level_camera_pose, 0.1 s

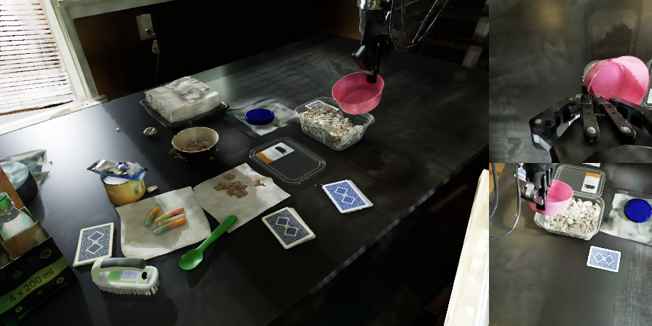R 300 329 775, 12 99 5, -82 13 -56, 5. Camera 490, -3 60 80, 100 5 0
R575582444512599505418513444005

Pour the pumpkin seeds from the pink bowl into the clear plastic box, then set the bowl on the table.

R580586436496600497418495443000
